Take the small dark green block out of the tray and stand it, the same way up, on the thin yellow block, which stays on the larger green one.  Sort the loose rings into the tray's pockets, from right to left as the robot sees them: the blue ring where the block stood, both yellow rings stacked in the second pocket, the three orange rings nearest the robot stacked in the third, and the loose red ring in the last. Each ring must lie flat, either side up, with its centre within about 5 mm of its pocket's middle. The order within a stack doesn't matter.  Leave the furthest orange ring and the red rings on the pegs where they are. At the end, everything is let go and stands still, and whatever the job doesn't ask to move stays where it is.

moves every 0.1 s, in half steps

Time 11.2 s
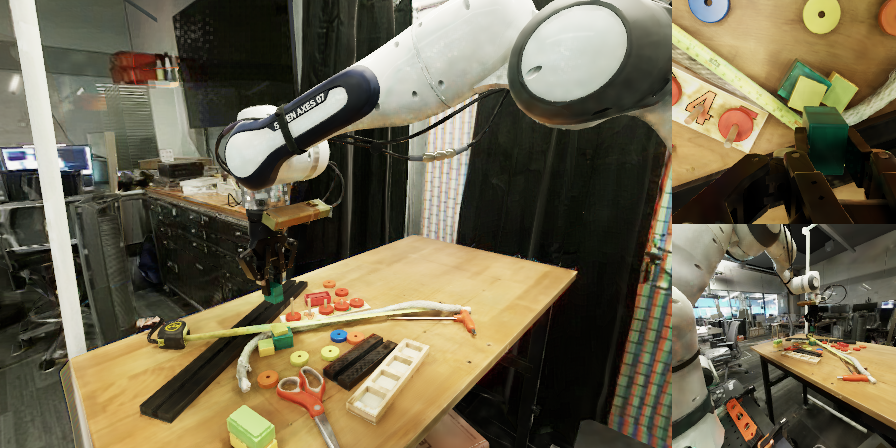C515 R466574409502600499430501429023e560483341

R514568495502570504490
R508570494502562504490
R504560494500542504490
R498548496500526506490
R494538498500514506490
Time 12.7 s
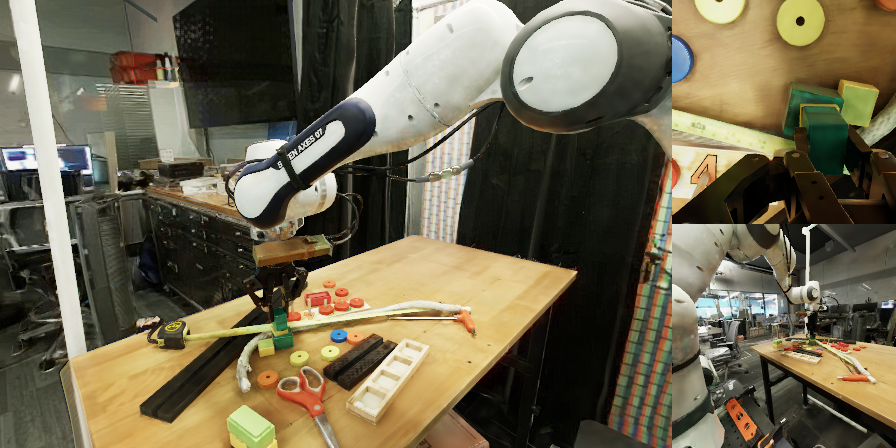C515 R468588408500600500411500455023e559484340

hold
hold
hold
R500498500500498500527
R500496500500498500527
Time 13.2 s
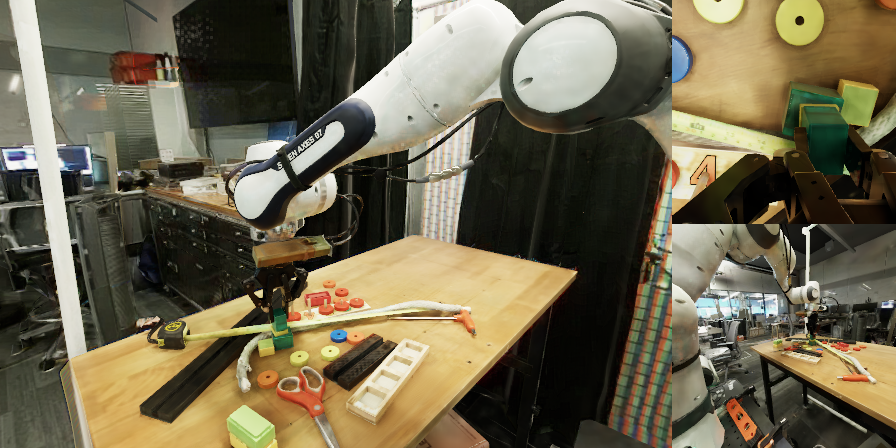C515 R468588408500600500411500455023e559484340

R502474500500498500526
R504452500500498500518
R538432504500486500509
R576420508500474498500
R628436510498450496500
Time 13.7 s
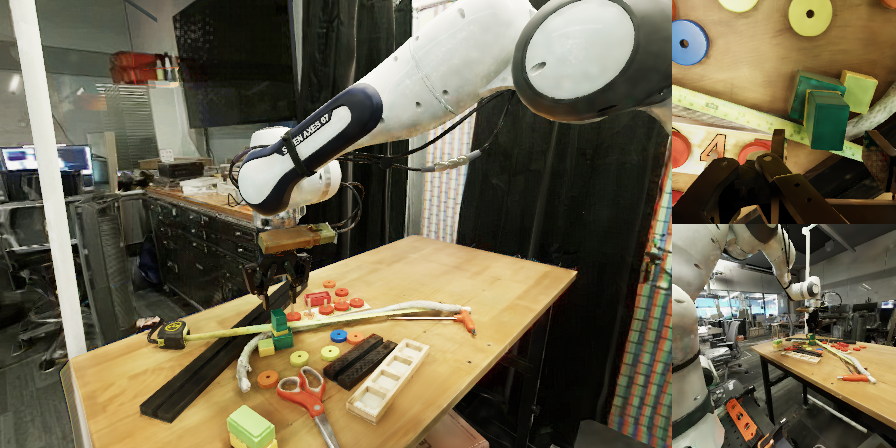C515 R469582410498600501413499451050e561481339

R670460511498432496500
R672494505498432496500
R654518498498440498500
R601534487500460498500
R555542479500474500500
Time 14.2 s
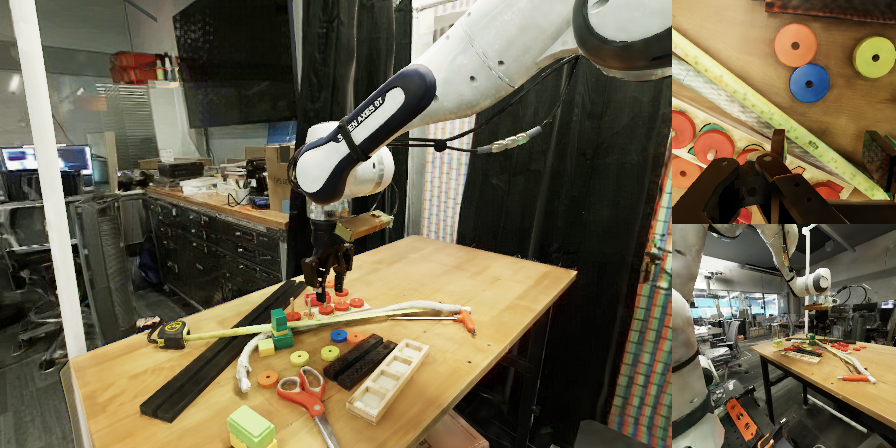C515 R496582415500600499436500423050e574472336

R521528477502486500500
R507514482502492500500
R505500488
R504492494
R504490496
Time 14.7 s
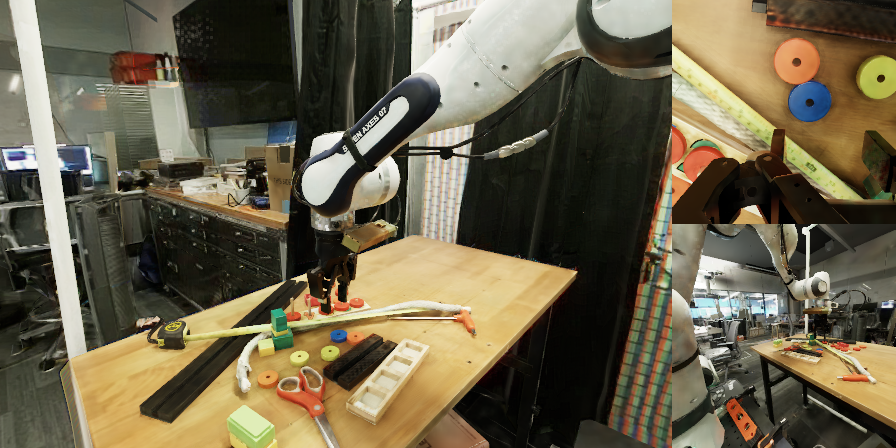C515 R497585413500600499439499421050e575471336

R506490496
R506492496
R508496498
R506498500
hold
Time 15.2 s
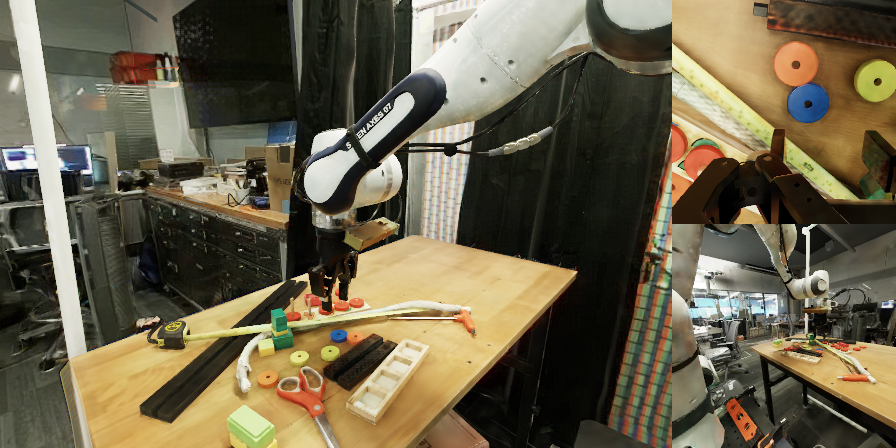C515 R498584412500600500440500420050e576470336

hold
hold
hold
R500522502
R500544500
R502568500
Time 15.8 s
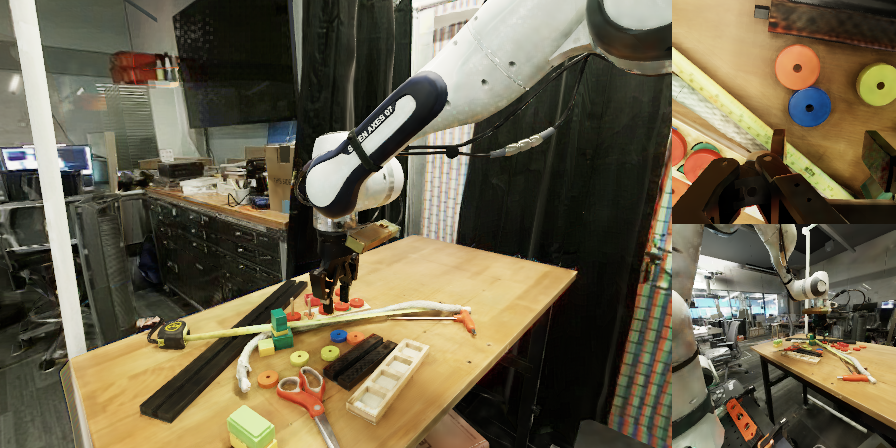C515 R498586412500600500440500420050e576470336

R502586502498504500500
R500582504
R498572506
R494556506
R492544506
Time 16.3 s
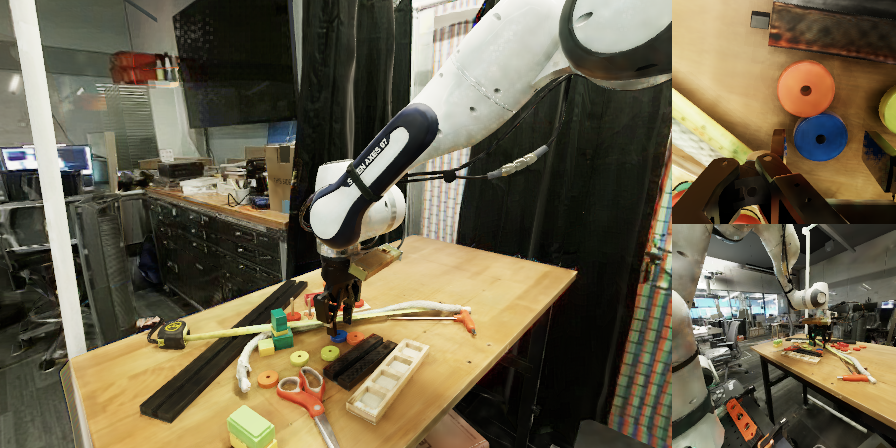C515 R499598412500600500440500420050e573473339

R492528504
R492518504
R494510504
R494508504
R494508504
R494508504
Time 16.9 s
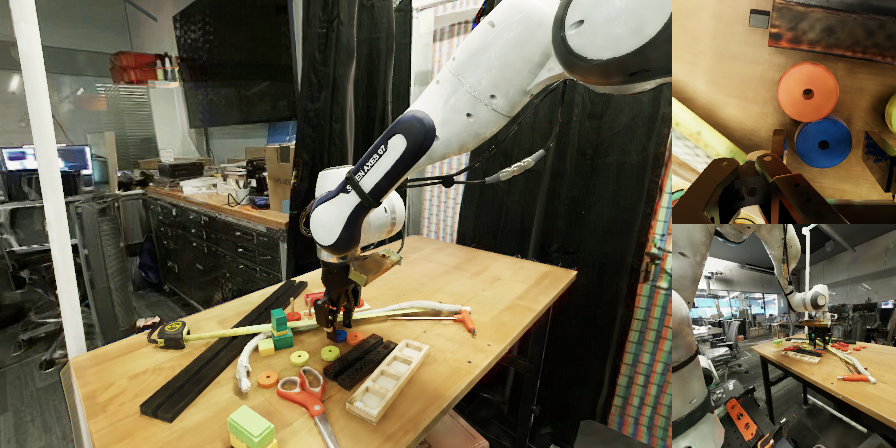C515 R499601412500600500440500420050e572474340

R492508504
R492504504
R492502504
R492498502
R494498502
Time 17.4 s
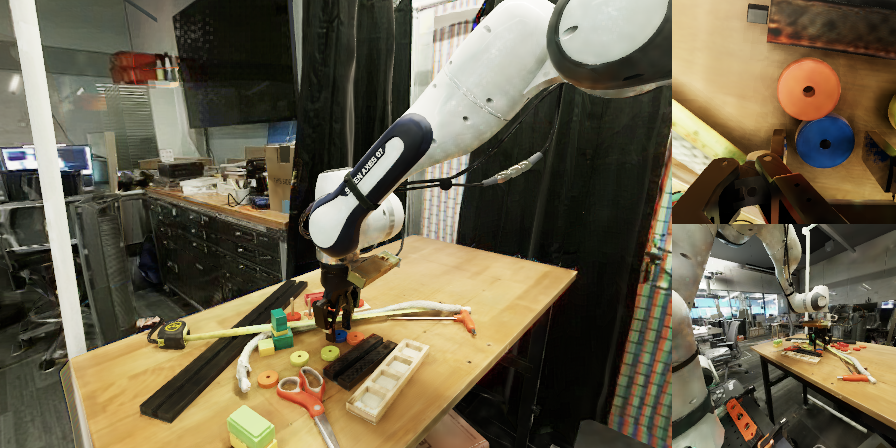C515 R499601412500600500439500421050e571475341

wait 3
R502500496
R502500496
R502500496
R502498496
R504498498
R504498498
R504498498500500498460
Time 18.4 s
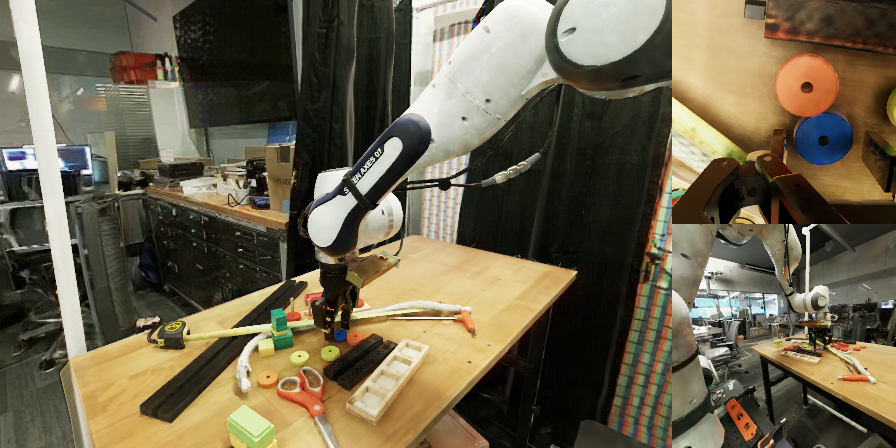C515 R498601412500600500439499421048e571475341

R502498498500500498460
R502498498500500498460
R502498500502500500463
R500498500502500500465
R500498500502500500465
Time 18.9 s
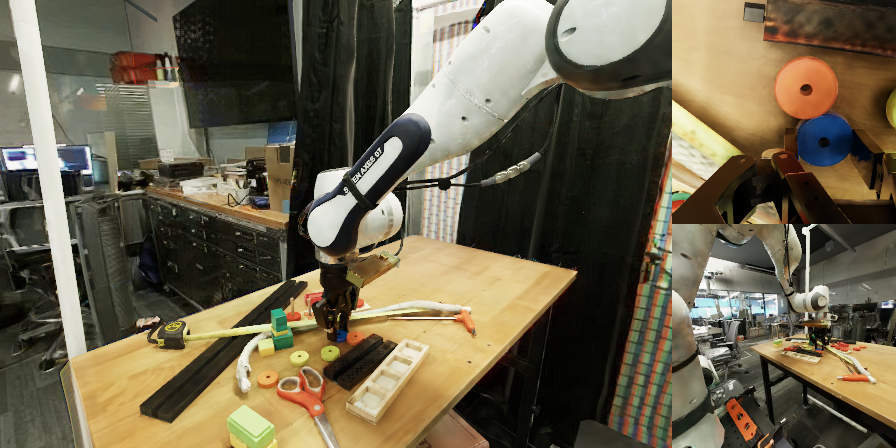C515 R498601412500600499439499421035e571475341

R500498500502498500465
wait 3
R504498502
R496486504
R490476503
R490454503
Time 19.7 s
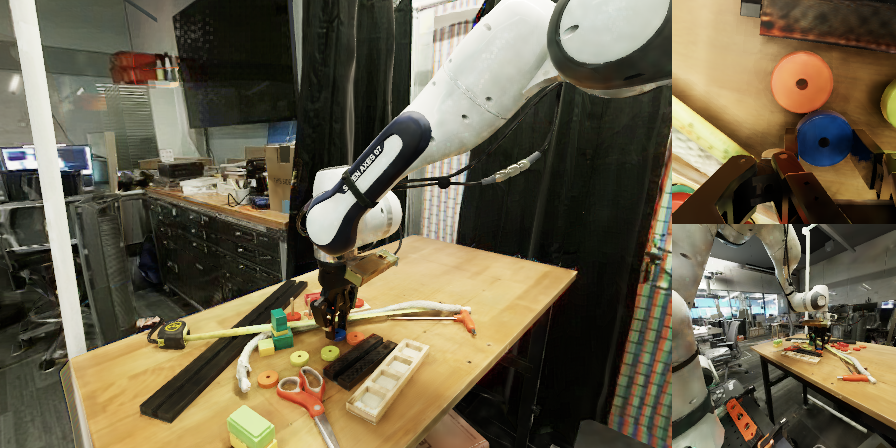C515 R497600412499600500439499421035e572475340

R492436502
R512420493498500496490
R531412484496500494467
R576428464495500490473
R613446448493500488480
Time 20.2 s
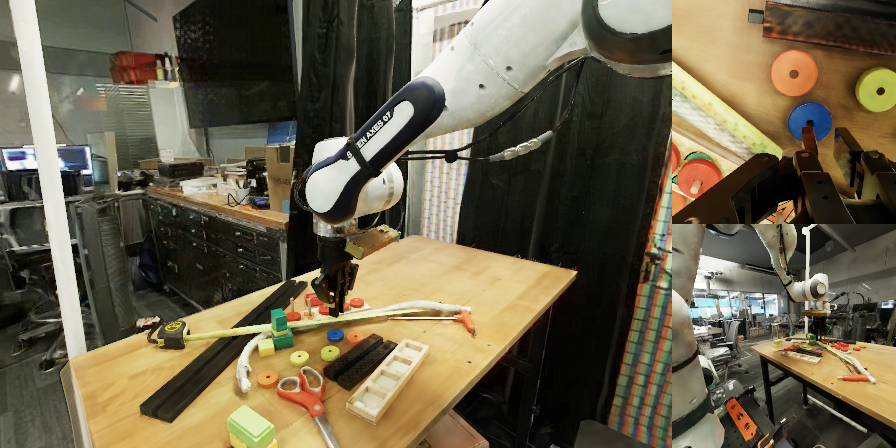C515 R500587410501600499439500420011e576470336

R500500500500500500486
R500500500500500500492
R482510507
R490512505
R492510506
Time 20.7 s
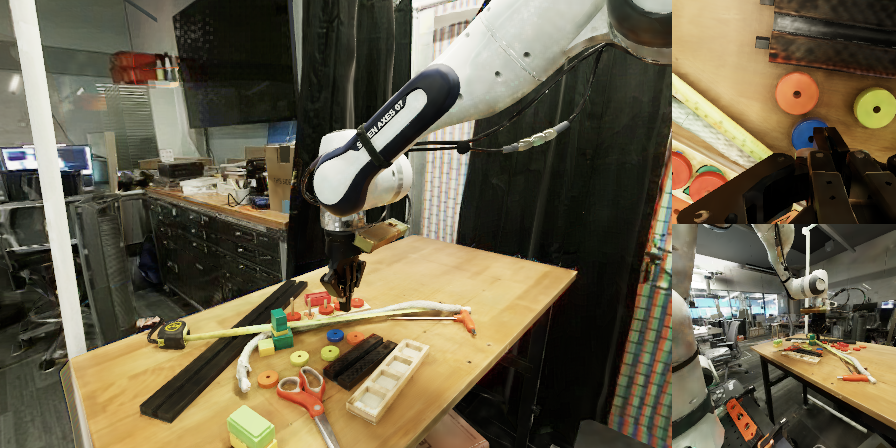C515 R503584409502600499439500421000e578468334

R492510506
R492510506
R477524517500514500540
R463540526500526502540
R456562530502540502540
R452580530502550502538
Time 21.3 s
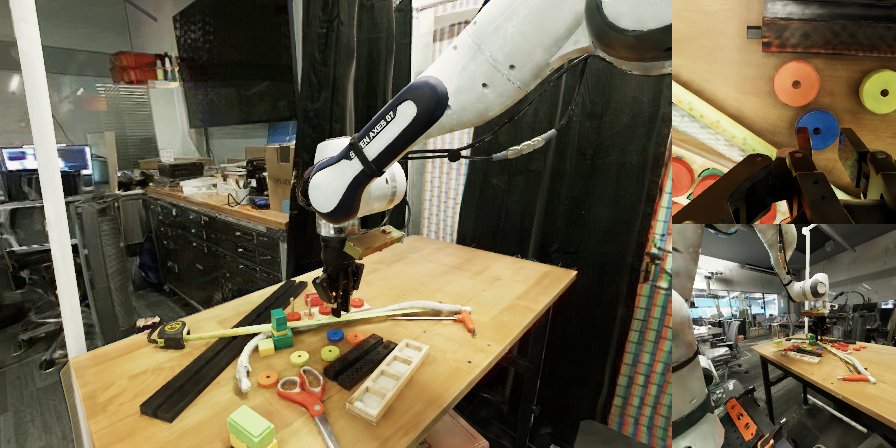C515 R499589411501600499430500429025e575471336

R465582522502538502529
R475576517500524502520
R485560513500512502512
R491546512500506502500
R492526510
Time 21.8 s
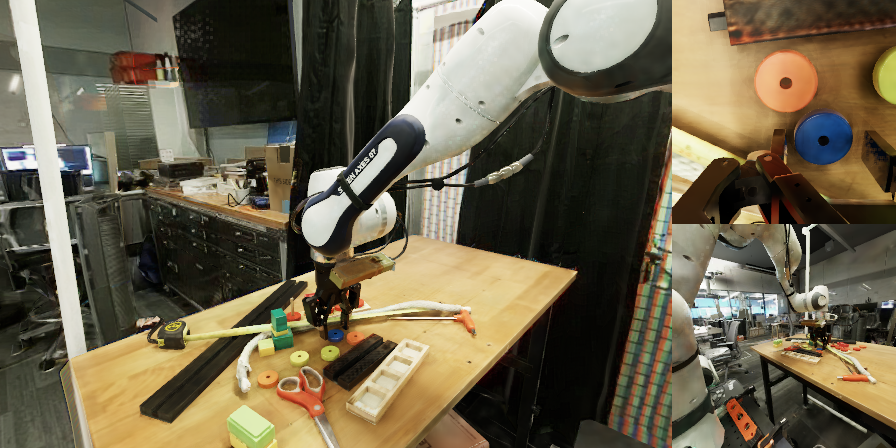C515 R496602413501600500422501438050e570476341

R494512508
R494504506
R494500506
R496502504
R496502504
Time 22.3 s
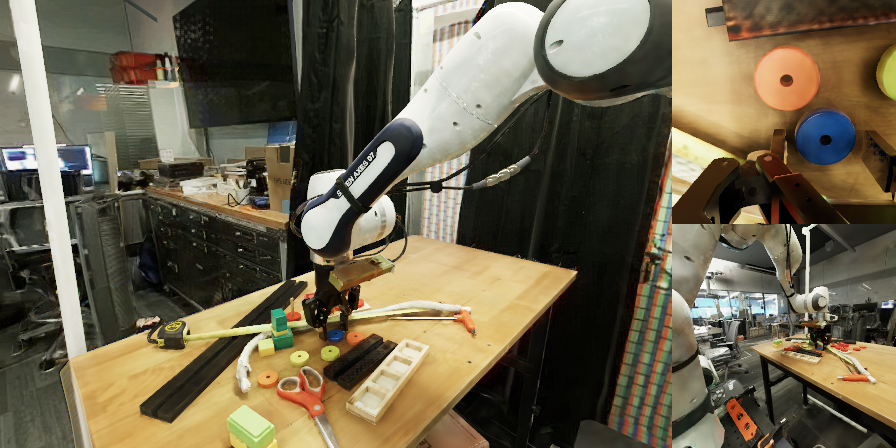C515 R496602414501600500422501438050e569477341

R496502502
R496502502
hold
hold
hold
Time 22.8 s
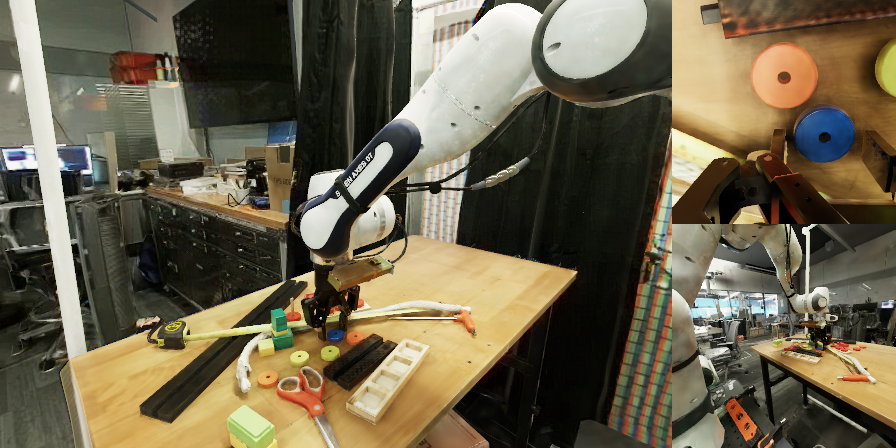C515 R495602414500600500421500439050e569477341

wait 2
R506496494
R511490489
R511490489
R511490489
R511490489
R510490491
R511492489
R510494491
R508496492
R506498496
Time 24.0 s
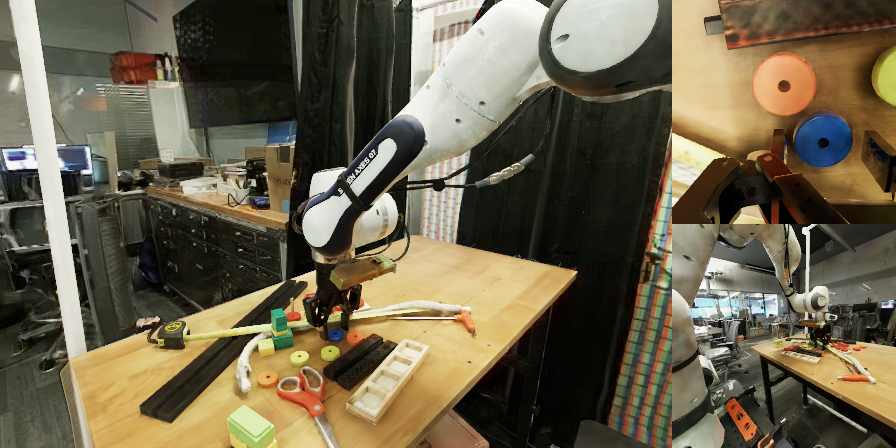C515 R496601413500600500421500439050e570476341

hold
hold
R498502502
R498502504
R498502504
R498502504
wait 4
R498502502500500500460
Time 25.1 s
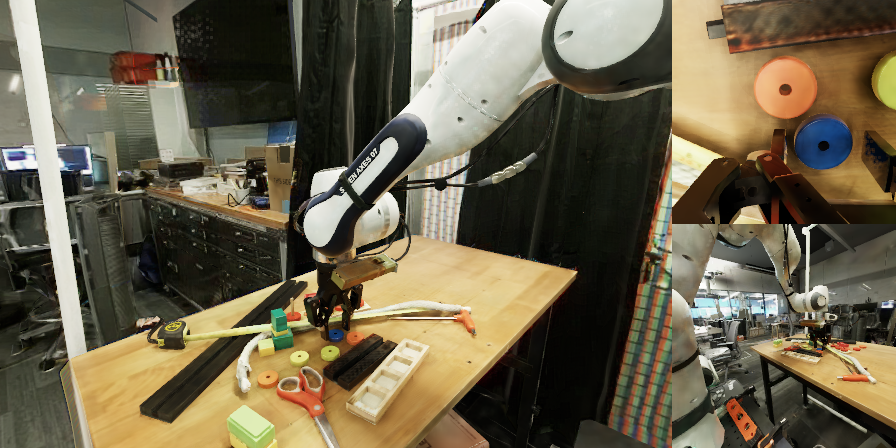C515 R497601412500600500421500439050e570476340

R498502502500502500460
R498502502500502500460
R498502502500502500463
R498502502500502500465
R498502502500502500465
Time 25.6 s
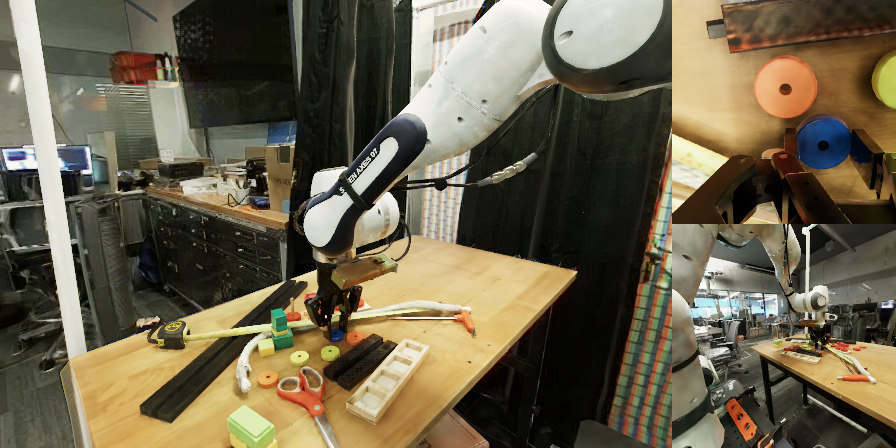C515 R497601412500600500421500439035e570476340

R498502502500500500465
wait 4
R498484502
R498468502
R508432494
R523402487498498498490
R566394463492488494490
R605398443491478490490
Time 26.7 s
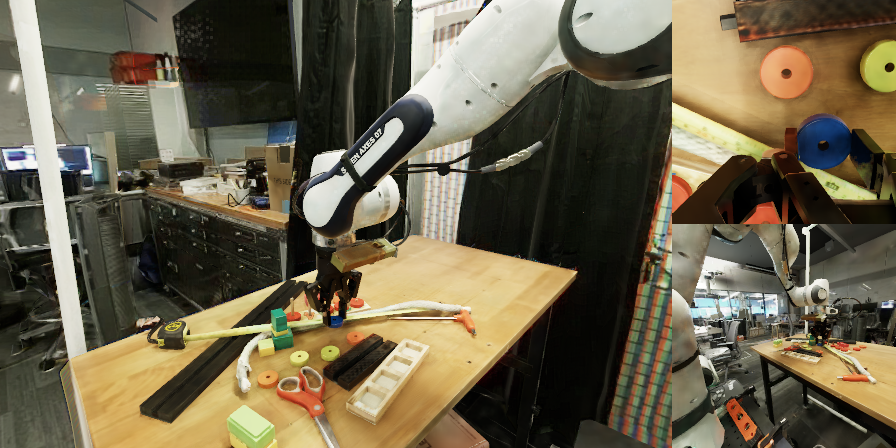C515 R498591413500600499422500437035e574472337

R648426423487468487490
R677454407485460483490
R683484401487462485490
R677502403489464485490
R640524419493474490490
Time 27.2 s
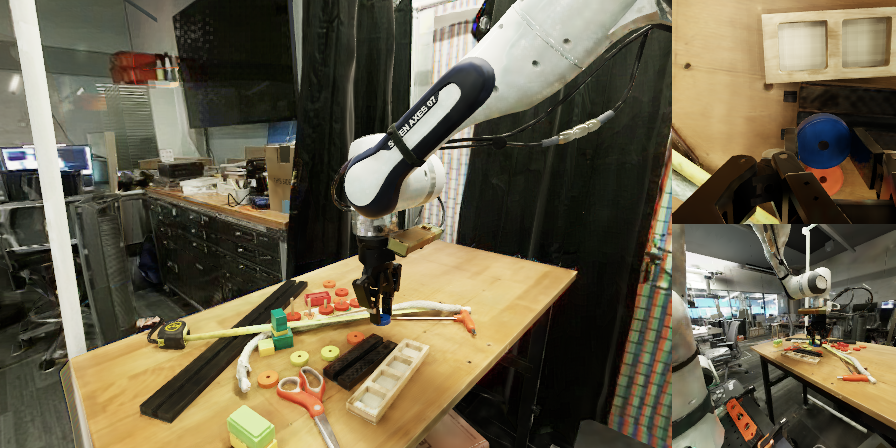C515 R520587403507599492434499425035e586464329

R605540435496482492490
R564544457500488496490
R539544474504492498490
R527526485504492498490
R520512491504494498490
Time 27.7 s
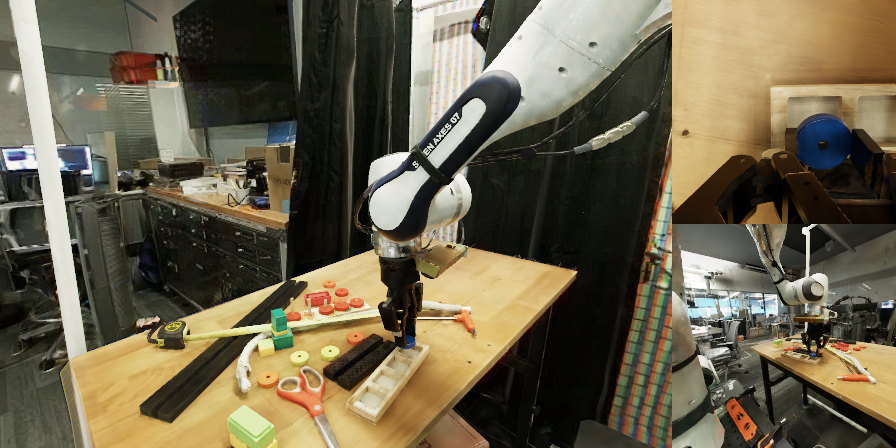C515 R531595395510599490438498422035e589462326

R516502495502494498490
R514498497502494498490
R514498497502494498490
R514498497502494498490
R514496497
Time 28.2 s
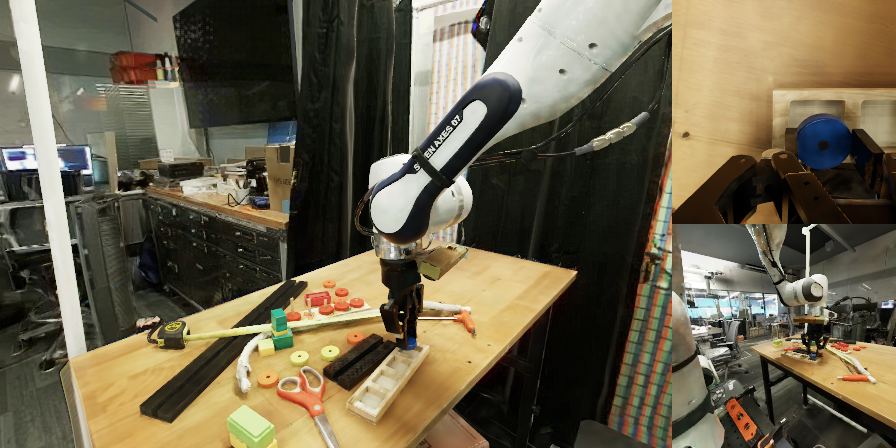C515 R532595395511599491439499421035e589462326

R512496497
R508494496
R504492496
R502494496
R500496496
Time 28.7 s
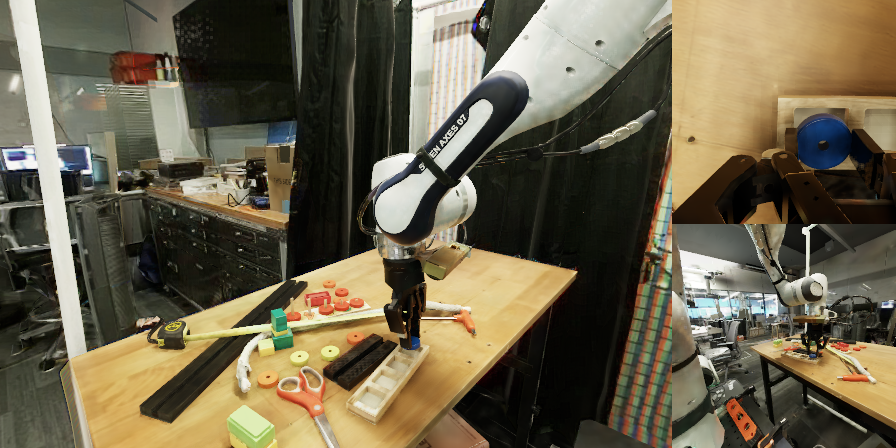C515 R534595395511599491440500420035e590462326

hold
hold
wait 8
R498508502
R500514502
R500520502
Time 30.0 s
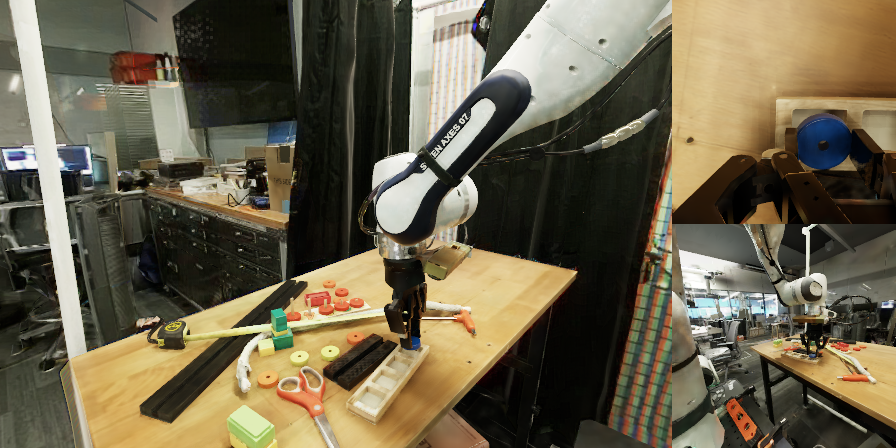C515 R534595394511599492440500420035e590462325

R500520502
R498518502
R496512504
R494508506
R494508506
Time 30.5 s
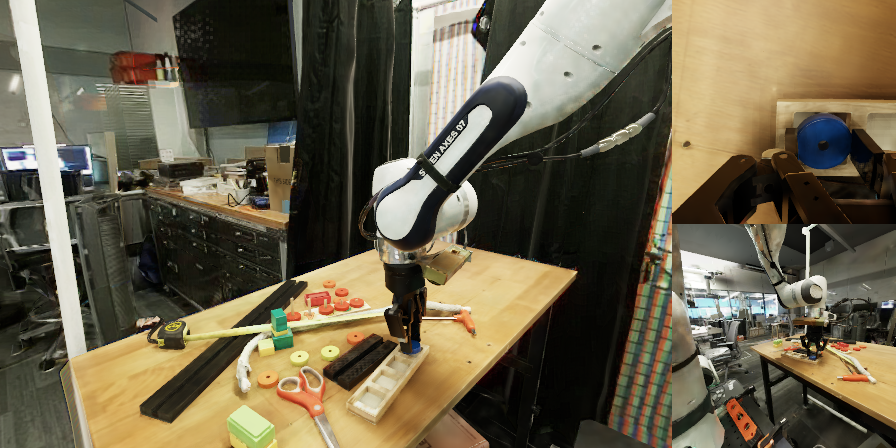C515 R534597394511599492440500420035e589462326

R494510504
R494510504
R496508504
R496506504
R496504504
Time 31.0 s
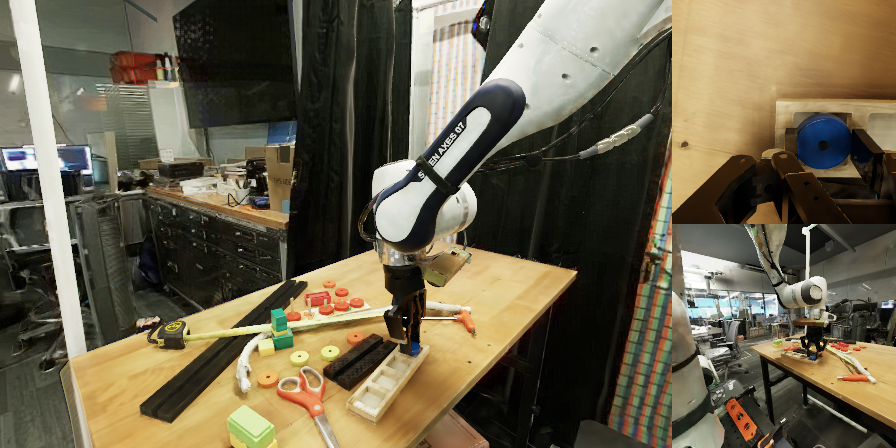C515 R533598394511599492440500420035e589463327

R496504504
R496504504
R496504504
R496502504
R496502504
R496500504
R498500504
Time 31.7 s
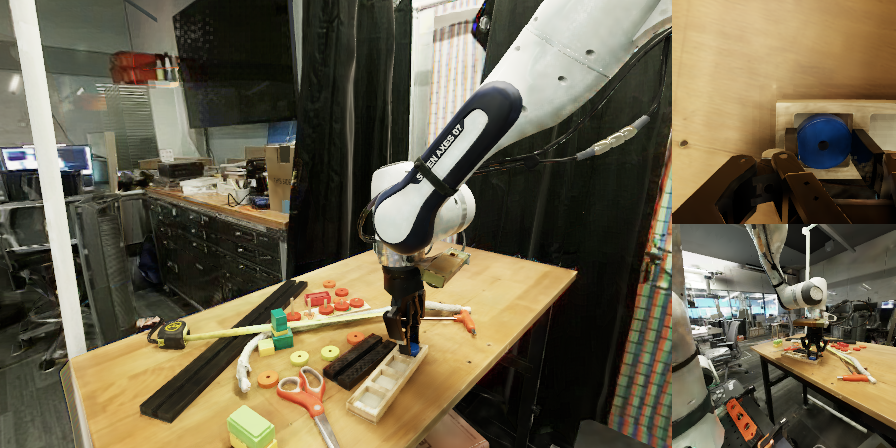C515 R533598395511599492441500420035e588463327

R498498502
hold
hold
hold
hold
R502498498500502500515
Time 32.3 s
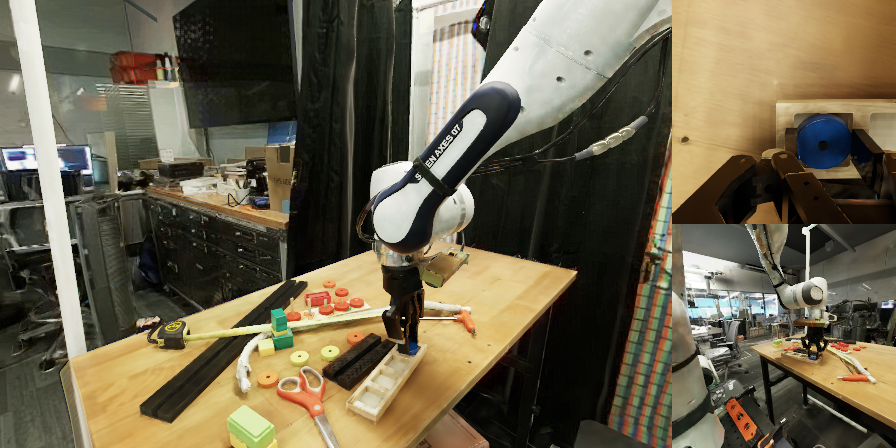C515 R533598395511599492441500420035e588463327

R502496498500502500515
R502474498500502500515
R500454496500500500509
R482422497
R464398496502498504500
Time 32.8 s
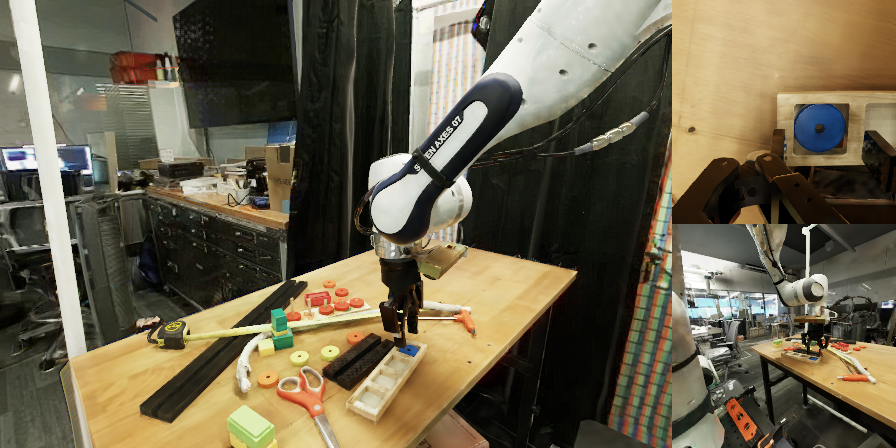C515 R531593396511599492440500420050e589463326

R416408496506496508500
R374428496507494512500
R346460492507492512500
R332486494507490512500
R346510500503492510500
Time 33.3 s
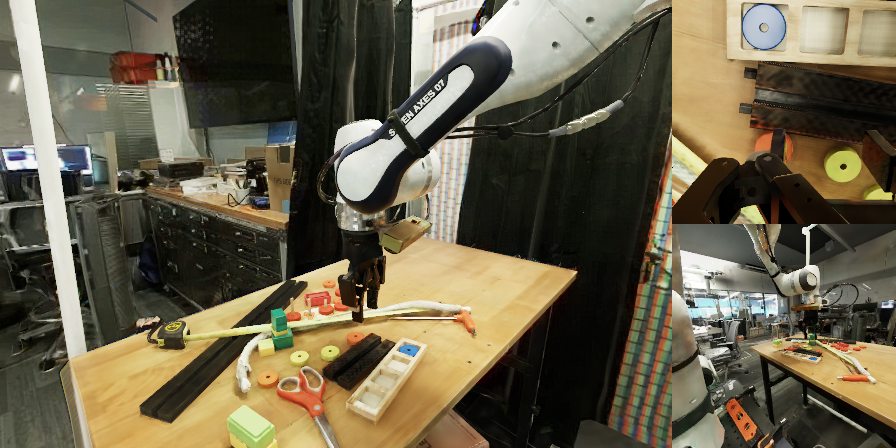C515 R509581396504600499445501417050e587463325

R361526509503496510500
R403540513502498508500
R435546513
R464534508
R478520505
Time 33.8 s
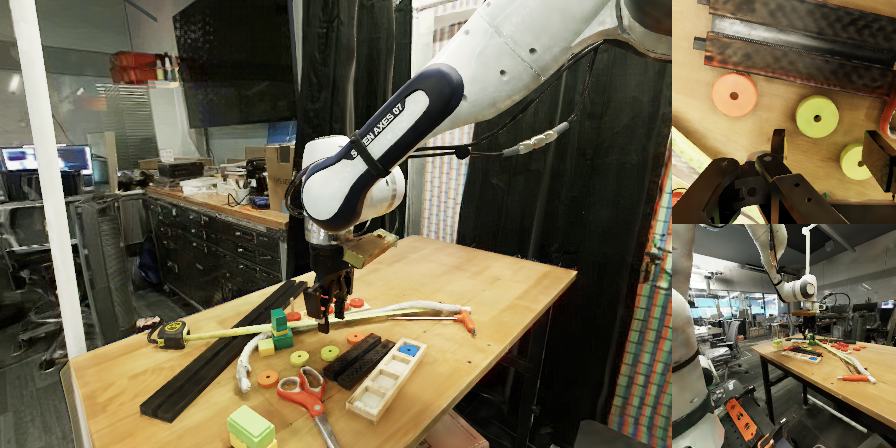C515 R496587397501600500446500416050e578467330

R484506501
R486500499
R488498497
R490500496
R494502496
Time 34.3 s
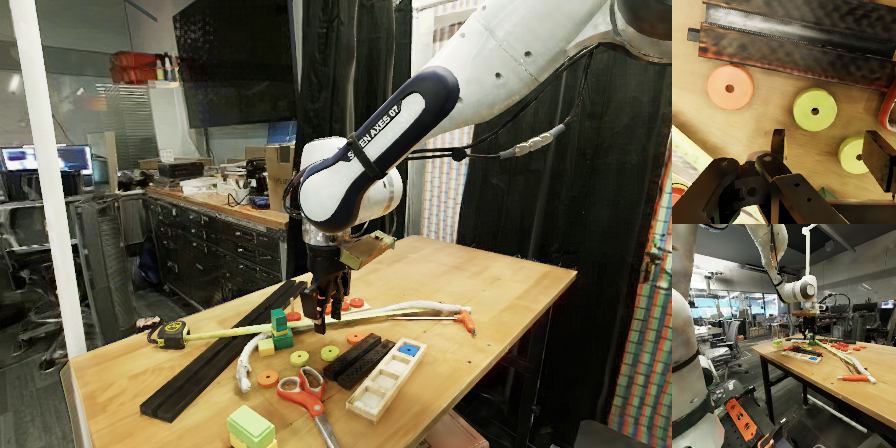C515 R494587398500600500446500416050e577468331

hold
hold
hold
hold
hold
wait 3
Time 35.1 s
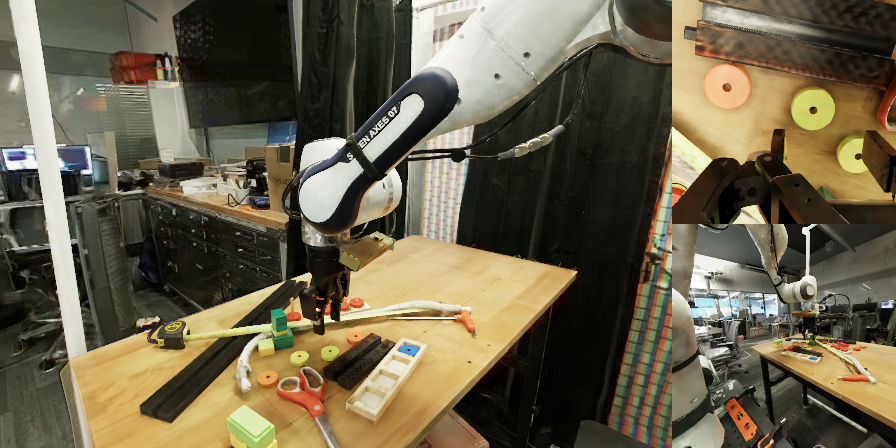C515 R493588398500600500446500416050e577468331

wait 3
R502516498
R502534500
R502552500
R502564500
R502560500
R500550500
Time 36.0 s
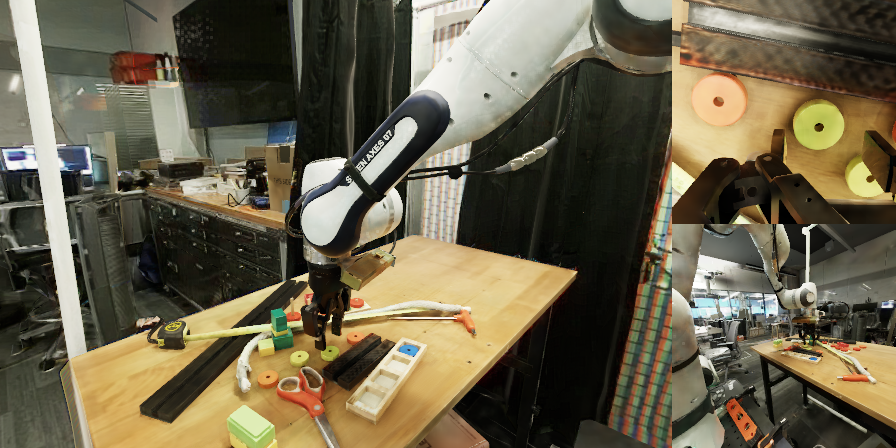C515 R494597397500600500446499416050e574470333

R500538500
R500528502
R500516502
R500508500
hold
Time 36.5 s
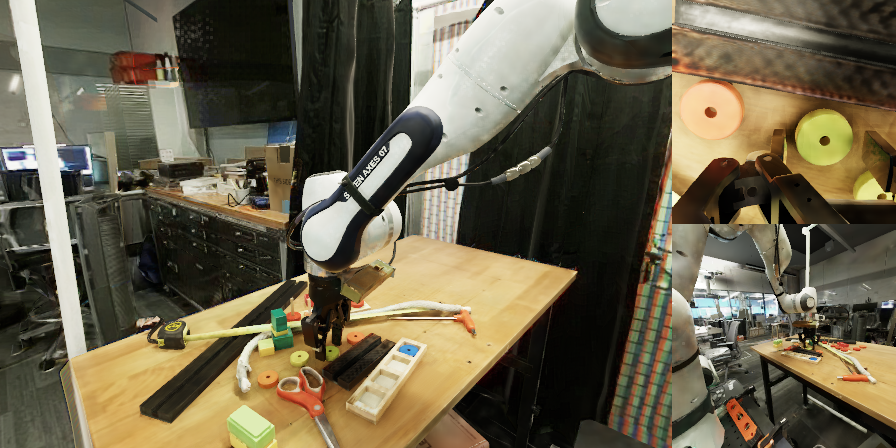C515 R494601397500600500446499416050e572472335

hold
hold
R502500500500500498460
R502500500500500498460
R502500500500500498460
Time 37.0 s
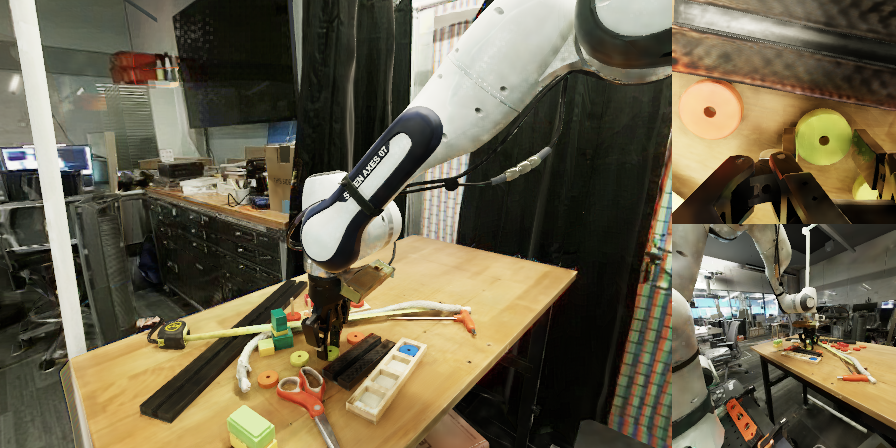C515 R494601397499600500446499416037e572472335

R502500500500500498463
R502500500500500498465
R502500500500500498465
R502500500500500498465
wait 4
R502480502
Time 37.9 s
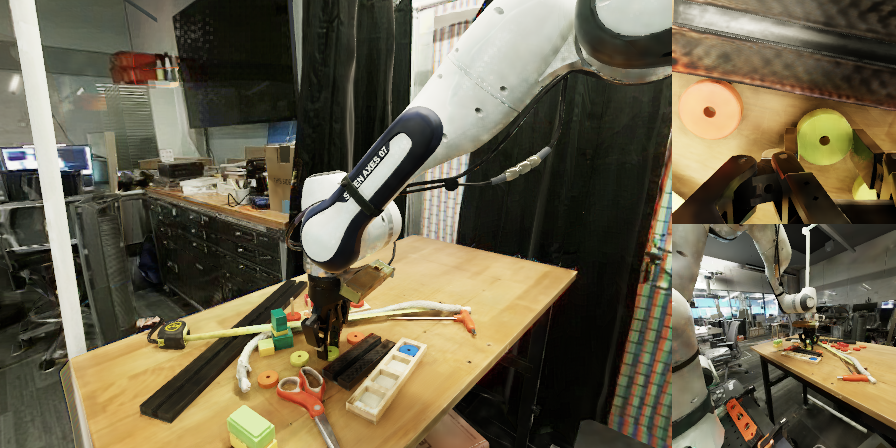C515 R494601397500600500446500416035e572472335

R502460502
R516424497
R528392491498500498490
R576392472494502494490
R616404456493504488490
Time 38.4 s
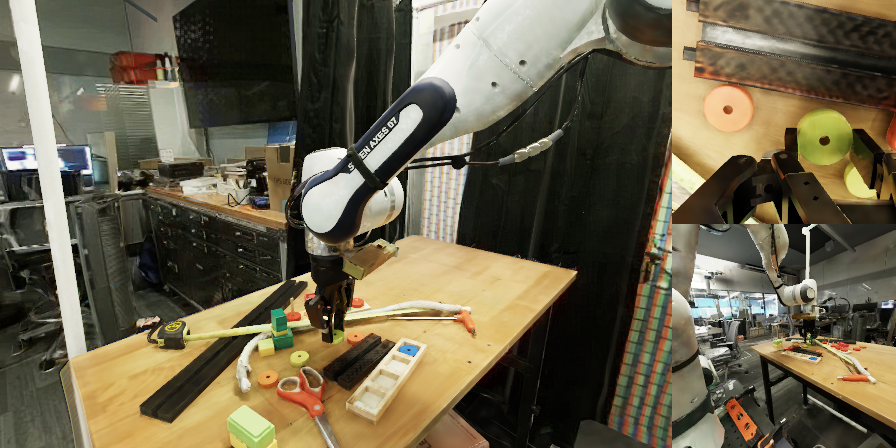C515 R498590396504600498445500417035e577468331

R651446441491506486490
R670480432489506485490
R643520439493504490490
R611546451494502496490
R566554467
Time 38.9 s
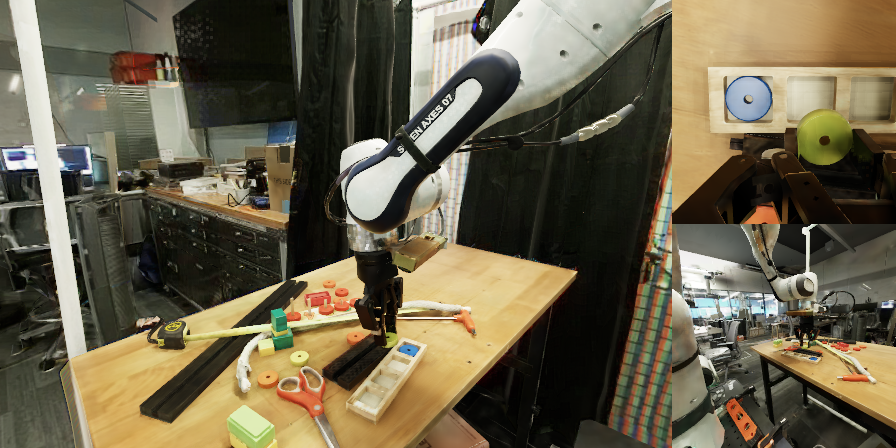C515 R522590387513599491441500419035e588462324

R531552484
R512534495502494506490
R502518502504494506490
R500508506504494506490
R498504508504496506490
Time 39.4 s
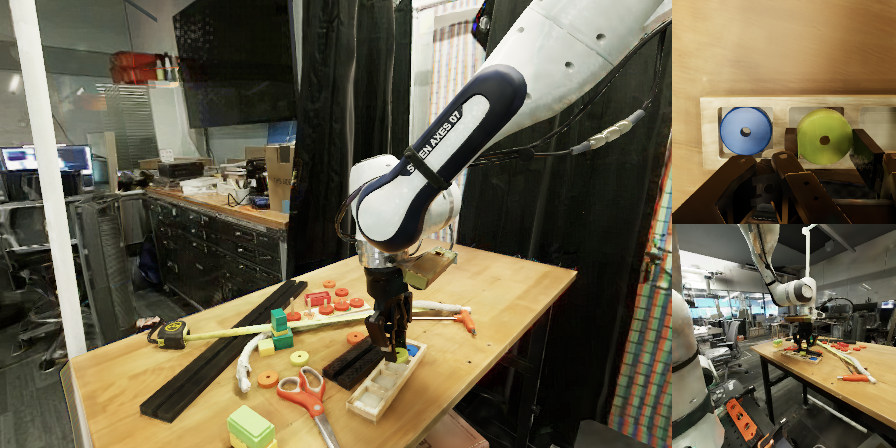C515 R525595385513599491441500420035e588462324

R498502506502496504490
R498502506502496504490
R500502504502496504490
hold
hold
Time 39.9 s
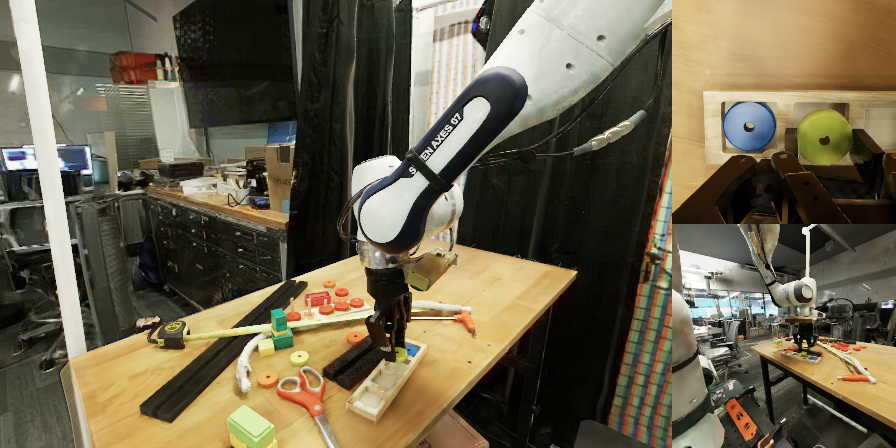C515 R525595386512599492442500419035e588462324

hold
R498496498
R498496498
R500496498
R500496498
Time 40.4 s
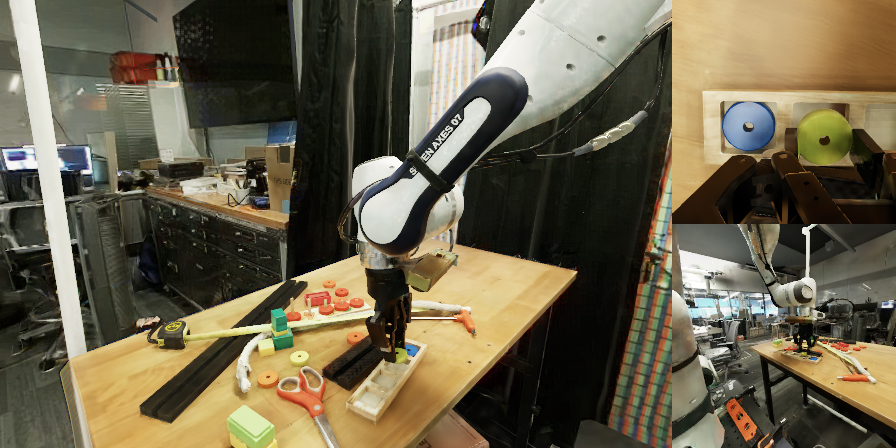C515 R525595386511599492442500418035e588462324

R500496498
hold
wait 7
R500506500
R502512498
R502516498
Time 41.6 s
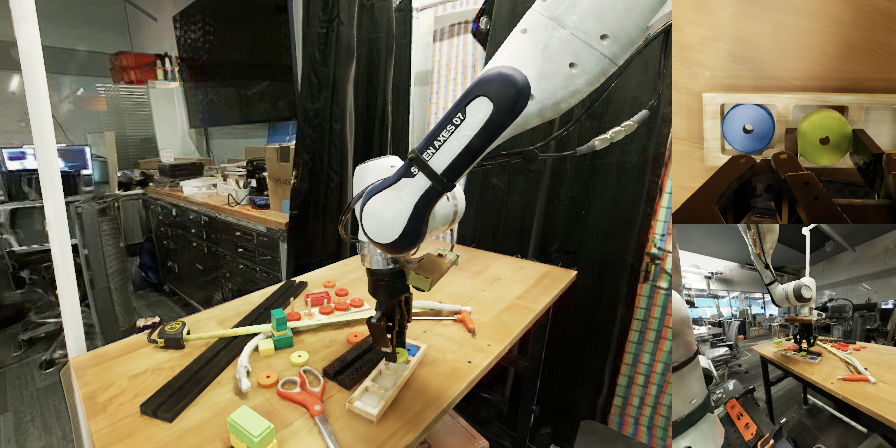C515 R525595385512599492442500418035e589462323

R500518500
R498516504
R494514508
R490512509
R490514509
R490516509
R492516510
R492516508
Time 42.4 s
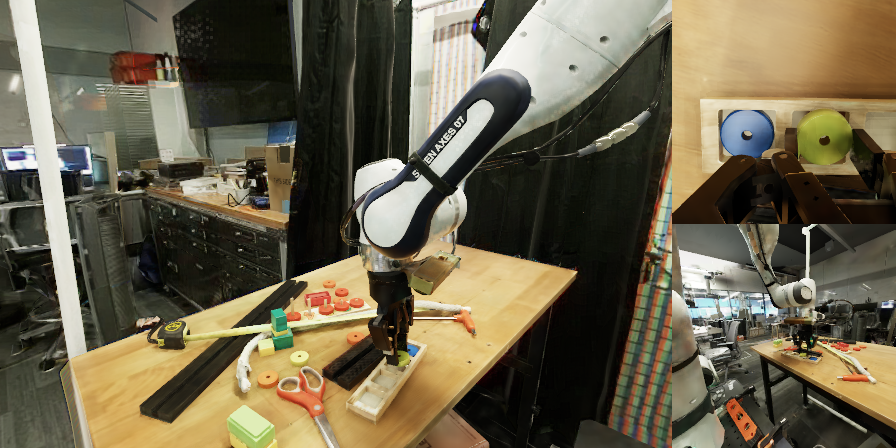C515 R525596385512599492442500418035e588462324

R492514508
R492514508
R492514508
R492512508
R494508506
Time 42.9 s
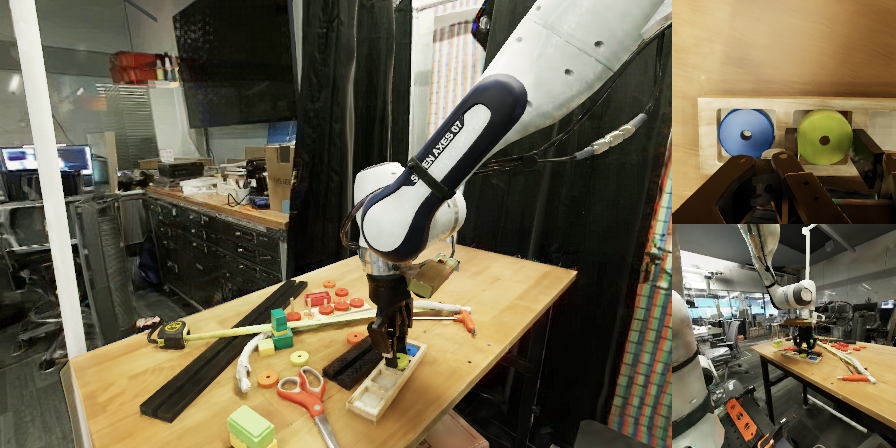C515 R525598385511599492442500418035e588462324

R494504506
R494500506
R496498504
hold
hold
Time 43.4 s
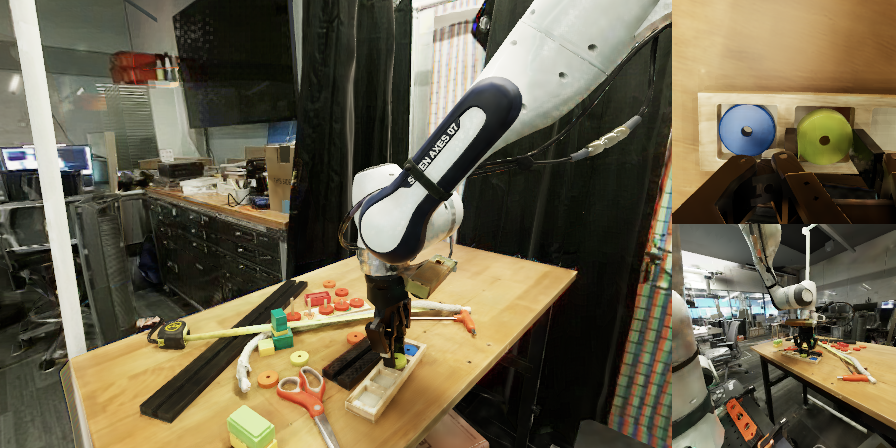C515 R524598386511599492442500418035e587463325

hold
hold
hold
R502498498498500500515
R502496498498500500515
R502476498498500500515
